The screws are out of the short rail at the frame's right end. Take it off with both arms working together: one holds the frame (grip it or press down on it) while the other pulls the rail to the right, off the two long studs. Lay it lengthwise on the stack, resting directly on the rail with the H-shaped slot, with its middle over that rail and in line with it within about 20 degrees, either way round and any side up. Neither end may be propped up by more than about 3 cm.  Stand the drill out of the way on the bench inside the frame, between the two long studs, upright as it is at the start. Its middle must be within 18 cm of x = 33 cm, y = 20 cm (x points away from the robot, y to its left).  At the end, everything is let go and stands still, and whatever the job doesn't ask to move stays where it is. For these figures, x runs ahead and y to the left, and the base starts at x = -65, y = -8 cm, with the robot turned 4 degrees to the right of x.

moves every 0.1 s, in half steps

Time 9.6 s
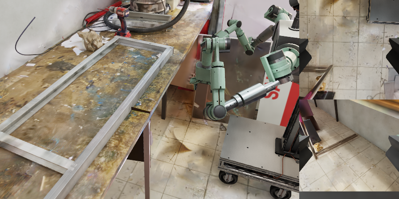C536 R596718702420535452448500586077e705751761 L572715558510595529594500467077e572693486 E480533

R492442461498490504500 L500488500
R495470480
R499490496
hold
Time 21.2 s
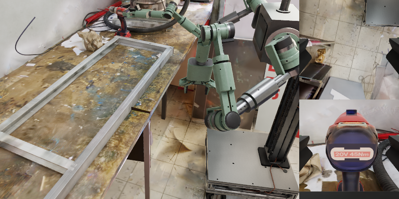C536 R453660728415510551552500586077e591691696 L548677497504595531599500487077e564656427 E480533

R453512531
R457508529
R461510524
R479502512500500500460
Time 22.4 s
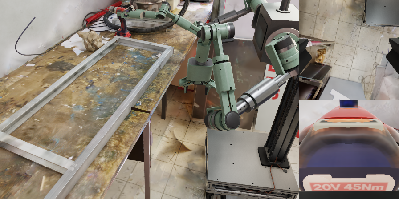C536 R445663734415511552552500586056e587686697 L548677497504595531599500487077e564656427 E480533

hold
R503472501
R502444499
R505424497
R510406494
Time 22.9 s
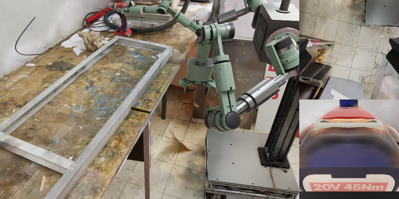C536 R446653733415513551552500586056e584682697 L548677497504595531599500487077e564656427 E480533

R514418492
R516432488
R510462494
R502484499
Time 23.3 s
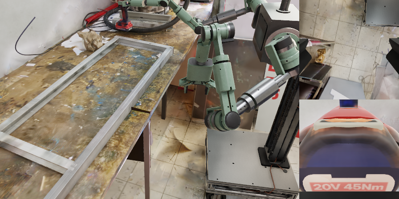C536 R448643731415512551552500586056e582679696 L548677497504595531599500487077e564656427 E480533

R500492500
R500492500
R500492500
R500492500
R500494500
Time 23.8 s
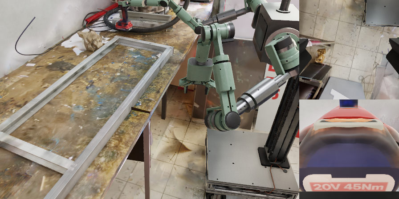C536 R448643732415512551552500586056e582679696 L548677497504595531599500487077e564656427 E480533

R500496500
hold
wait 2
R504498470502496499490
R506498442502492499490
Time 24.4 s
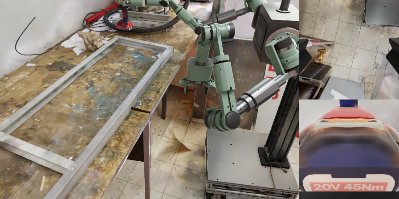C536 R449642729414512550551500586056e583680694 L548677497504595531599500487077e564656427 E480533

R510500412500488500490
R513502392498486501490
R513502385500486500490
R513500385500486500490
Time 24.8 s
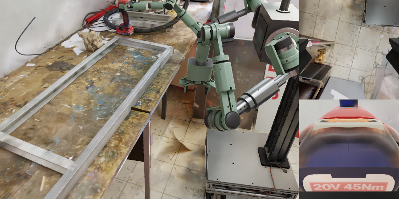C536 R451642705410511541542500591056e585683686 L548677497504595531599500487077e564656427 E480533

R513500385500486500490
R513502385499486498490e513506442
R513502385499486498490e514504444
R514500382500486500490
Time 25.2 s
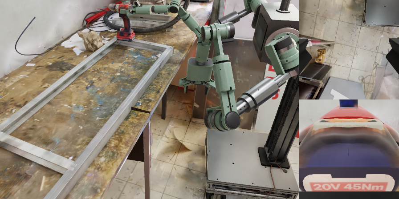C536 R454642684406512533533500594056e587684676 L548677497504595531599500487077e564656427 E480533

R515500384500486500490
R516500386500486500490
R515500384500486500490
R513500385500486500490
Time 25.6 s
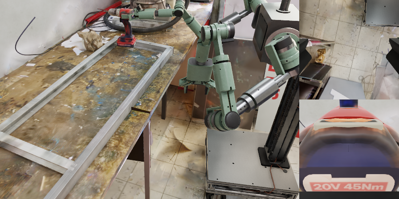C536 R457642657403512522522500598056e590685667 L548677497504595531599500487077e564656427 E480533

R512522411500488500490e509506491
R509546433500490500490e511518508
R503566469
R502576492
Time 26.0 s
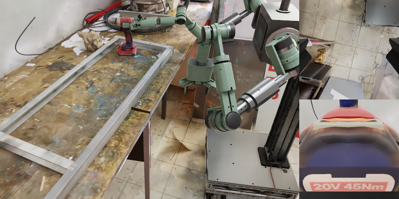C536 R459652644402511516516500599056e593689666 L548677497504595531599500488077e564656427 E480533

R502564499
R500546500
R500534500e501510522
R500532500e498508526
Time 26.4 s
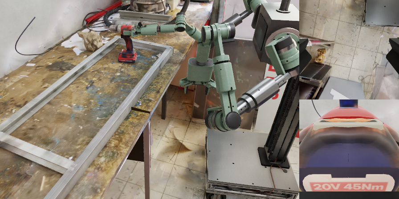C536 R459662643402511516516500599056e596693668 L548677497504595531599500488077e564656427 E480533

R499518503502500499520
R501504502502500499520
R501502502502502499519
R499506503499502498509
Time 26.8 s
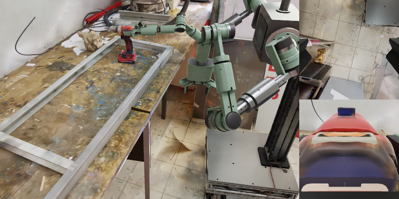C536 R459661644402509516516499599074e596693670 L548677497504595531599500488077e564656427 E480533

R500506500
R500508500
R501504502
R500502500
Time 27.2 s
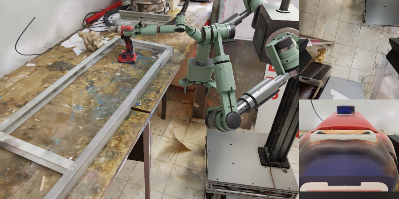C536 R459662644402510516516499599074e596693669 L548677497504595531599500488077e564656427 E480533

hold
hold
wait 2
R525496495 L487502526
R551492492 L472504552500504500500
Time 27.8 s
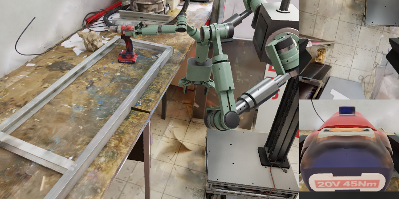C536 R462661643402510516516500599074e597695669 L547678499504595531599500487077e562656430 E480533

R569490489 L458506576501508502500
R580488488e525528509 L446508593501508502500
R581494494501500497500e519522514 L445506599500508500500
R582494500499502494500 L446508601500508500500
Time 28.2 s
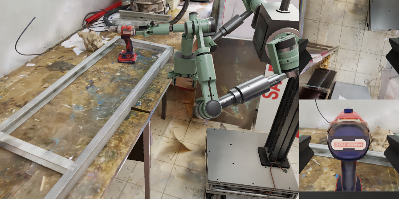C536 R479659641402512517517500599074e602699669 L536680519506595530598500482077e551656447 E480533

R563516540495508478500 L447508602501508502500
R545534573490514465500e475478505 L446508601500508500500
R538540589487516459500e458464514 L446508601500510500500
R532538592489516458500 L446508601500508500500
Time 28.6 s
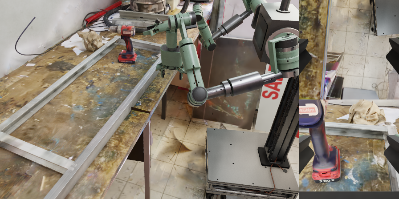C536 R489668656411538524526501596074e598696670 L523682540508595530597500475077e543655466 E480533

R531540593488516457500 L446508601500508500500
R531542590488516457500 L445508599500508500500
R518550586487516464500 L446508601500508500500
R506560581488516470500e469476540 L448508600500508500500
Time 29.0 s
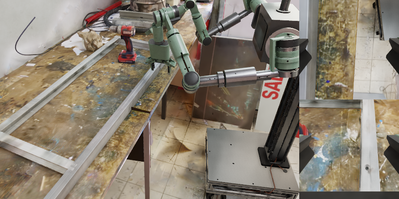C536 R494678675429564529538500593074e591688672 L511685561510595530595500469077e539649486 E480533

R497554561493514479494e480486538 L448506600501508502500
R493544545495510487494 L445506599501506502500
R495522521496504493494 L458504580500506500500e504464594
R498502505 L468502561e508466580
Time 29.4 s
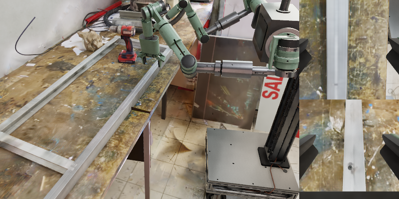C536 R494686683437572530543500590067e588687677 L501687580511595529593500464077e538642505 E480533

L484500534
L496496509
hold
hold
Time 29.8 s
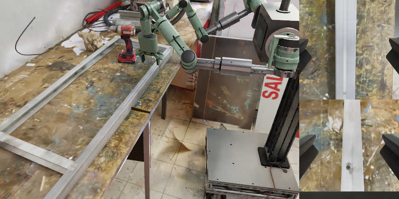C536 R494686683437572530543500590067e589687677 L500687583511595529593500464077e539640510 E480533

hold
R489518509 L501520511
R479538516 L503542521500502500500
R474550519 L505554525500502500492
R472556520503502501500 L506558527500502500492
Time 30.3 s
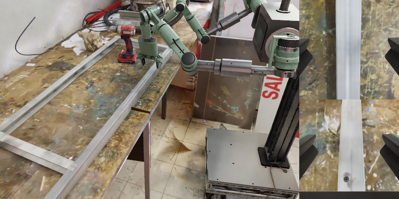C536 R489694687437571531544500590067e591690679 L500695587511595530593501463072e540644512 E480533

R479552516 L506554519500502500493
R484544513 L505546513
R486540508 L503542510
R488538507 L504540507
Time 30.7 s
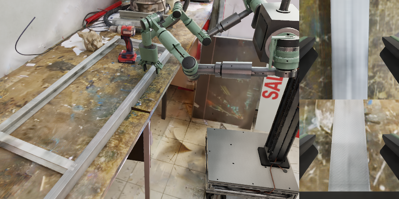C536 R485703689437571532544499590067e593694681 L500705590511595529593501463067e541649513 E480533

R495522503500500500460 L503522505499500498460
R500506500500500500460 L501506502497500499460
R500500500500500500460 L500500500500500500460
R500498500500500500462 L500498500500500500463
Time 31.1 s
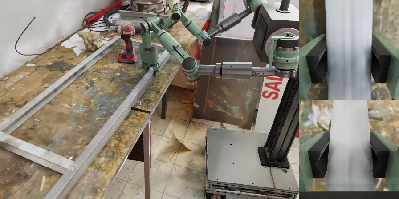C536 R485705689437571532544499590035e594695682 L501708591512595529593500462036e542651514 E480533

R500498500500500500466 L500498500500500500466
R500498500500500500466 L500498500500500500466
R500498500500500500466 L500500500500500500466
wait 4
R504500511503498496490
R508500523504498495490
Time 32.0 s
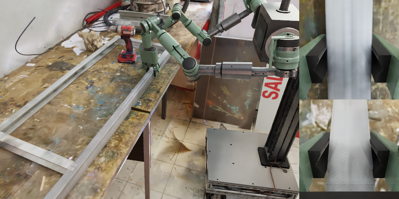C536 R485705690438571532543498590035e594695682 L501708591512595529593500462036e542651514 E480533

R512500530
R514500533
R514498538
R514498538
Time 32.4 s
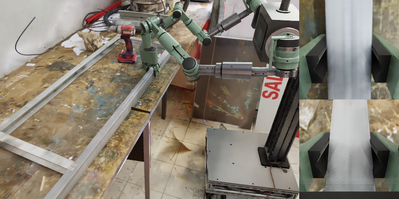C536 R488705698439572532543496590035e595696687 L501708591512595529593500462036e542651514 E480533

R515500535
R514500533
R506498519
R501500506
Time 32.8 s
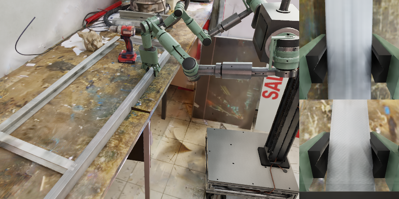C536 R491705703439572533544496590035e596697690 L501708591512595529593500462036e542651514 E480533

hold
hold
R499474507 L499498498500500500533
R498448513 L500498500500500500533
R495426519 L500500500500500500531
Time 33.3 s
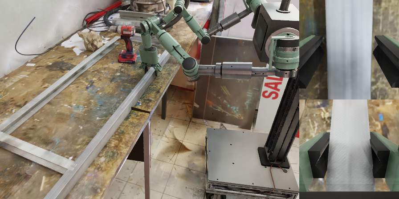C536 R491699705439573532543496590035e593694691 L501708591512595529593500462060e542651514 E480533

R495412524 L500500500500500500514
R490414535
R486422549
R478444572501496502490 L498472492
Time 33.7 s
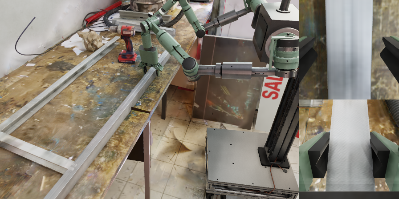C536 R488682714438572532542496590035e585684696 L501707590512595529593500462067e541650514 E480533

R470464590499494503490 L495444487
R467482598498494501490 L489424481
R467492601498494501490 L488418475
R467496601498496501490 L484420463
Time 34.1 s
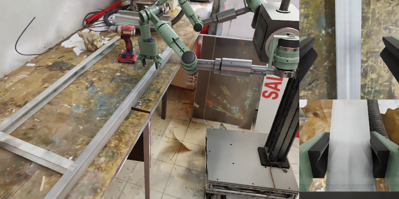C536 R481679735437572528538497592035e583678709 L499692585512595528593500462067e539641512 E480533

R468496600498496501490 L479424454
R468496600498494501490 L481436458
R467496601498494501490 L484446463
R468496600498494501490 L491470480
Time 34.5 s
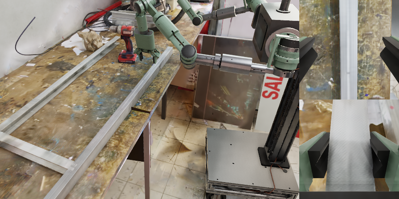C536 R474679756435572524533498594035e583672721 L495679577511595529593500463067e538633509 E480533

R469494597498494501490 L497492495
R475494578
R480496559499498503490
R490498531
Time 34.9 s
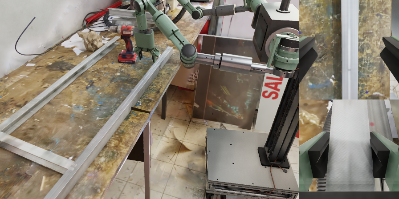C536 R469679771434572522531499595035e583665729 L495678577511595529593501463067e538632508 E480533

R498498508
hold
hold
R507502521
R513504543
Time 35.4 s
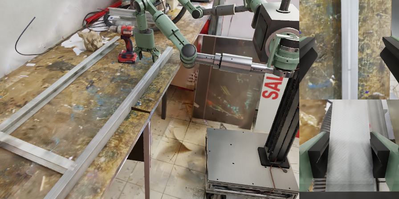C536 R469678774433571521530499595035e583664731 L495678577511595529593501463067e538632508 E480533

R516506558499500498490
R518510561
R512522542
R506536519
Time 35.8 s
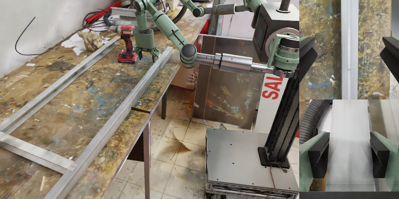C536 R473682784434572522530499595035e586664737 L495678577511595529593501463067e538632508 E480533

R501538506
R500536500
R499528498
R500524500
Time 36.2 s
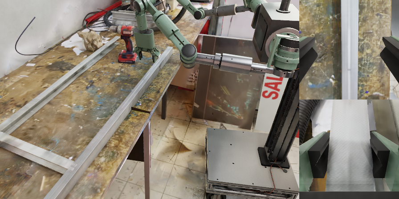C536 R473690785434572522530499595035e588668737 L495678577511595529593501463067e538632508 E480533

R500512500498500501514e509508509
R500504500498498501512e507502508
R501498502500500500512
R500500500500500500506
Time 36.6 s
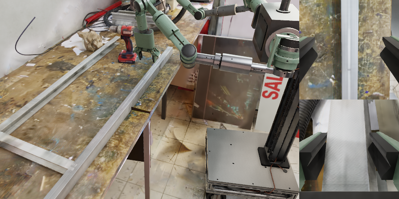C536 R473691785434572521530500595045e589669737 L495678577511595529593501463067e538632508 E480533

R500500500
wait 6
R510478497
R521460493
R528448489
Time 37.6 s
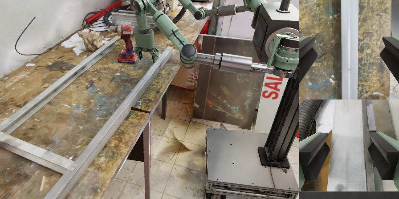C536 R476685783433572520529500596045e589669737 L495678577511595529593501463067e538632508 E480533

R531444485
R537454464503502505500
R544466444505502509500
R546476431504500507500
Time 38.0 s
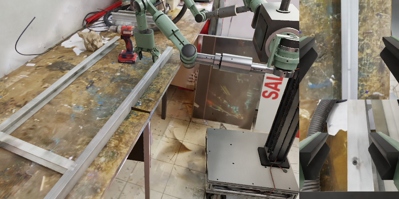C536 R484675775431568523531500595045e591674736 L495678577511595529593501463067e538632508 E480533

R548480430502500508500
R539486442502500508500e522540490
R529490454503500505500e519530494
R516492475
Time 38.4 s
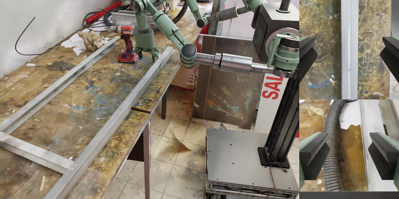C536 R491672764427564524531499595045e594682733 L495678577511595529593501463067e538632508 E480533

R503500494
hold
hold
hold
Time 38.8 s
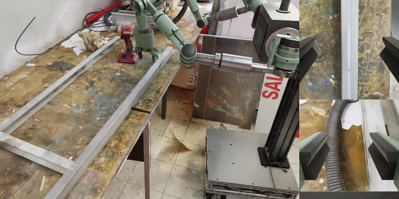C536 R492672763427564524531499595045e595682733 L495678577511595529593501463067e538632508 E480533

hold
hold
hold
hold
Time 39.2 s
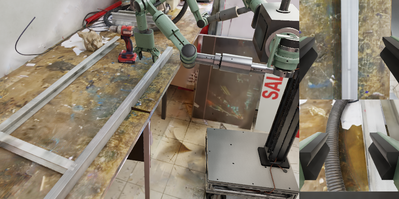C536 R492672763427564524531499595045e595682733 L495678577511595529593501463067e538632508 E480533

hold
hold
hold
hold
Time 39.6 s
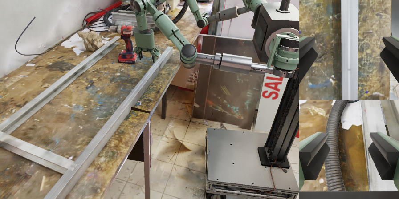C536 R492672763427564524531499595045e595682733 L495678577511595529593501463067e538632508 E480533

done
